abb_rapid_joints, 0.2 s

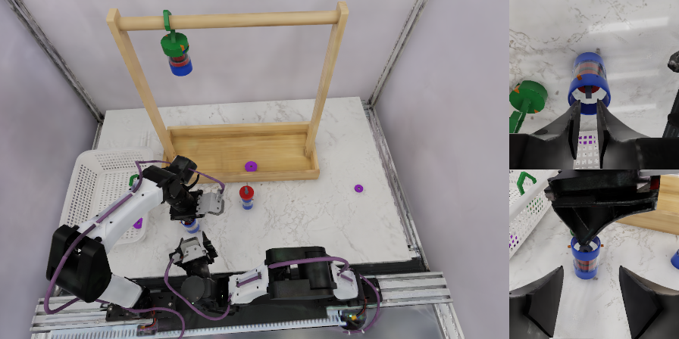R joints 89 120 61 54 75 2, 162 140 122, 97 25 -5, 26 -97 4, 60. L joints -29 90 67 -60 14 66, 242 162 99, -4 -26 -96, -100 8 1, 16. Camera -105 -36 965, 50 -2 -87, -6 -100 -1
T_ROB_R: MoveAbsJ [89.3,120.4,61.2,53.6,75.4,2.2], vmax, fine, tool0;
T_ROB_R: g_MoveTo 59.8;
T_ROB_L: MoveAbsJ [-28.7,90.3,66.7,-60.5,14.1,65.9], vmax, fine, tool0;
T_ROB_L: g_MoveTo 16.3;

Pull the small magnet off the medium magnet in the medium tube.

T_ROB_R: g_MoveTo 59.6;
T_ROB_L: MoveAbsJ [-29.0,90.5,64.2,-55.8,13.4,62.2], vmax, fine, tool0;
